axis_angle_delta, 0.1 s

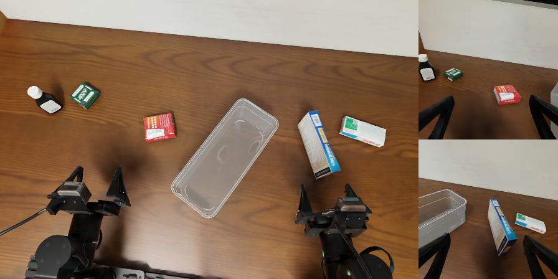R 263 -233 182, 96 9 -26, 11 -99 8, 85. L 243 260 176, 99 6 -12, 7 -99 11, 89. Camera 156 -1 761, 31 5 -95, 12 -99 -1

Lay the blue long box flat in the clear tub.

right position: 4.8 -0.7 1.5; rotation: -0.33 0.95 0.03 15.3; gripper: 7.6
